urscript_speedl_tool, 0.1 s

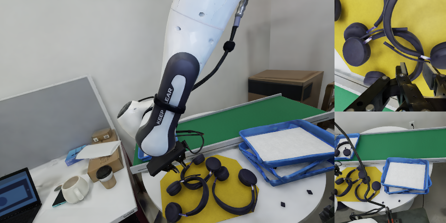R -60 458 453, 32 94 13, -90 35 -25, 30. Camera 599, -10 40 91, 97 24 0

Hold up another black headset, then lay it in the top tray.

speedl(in_tool([0.052, -0.028, 0.007, 0.01, 0.13, 0.39]), a=5)
rq_move(171)
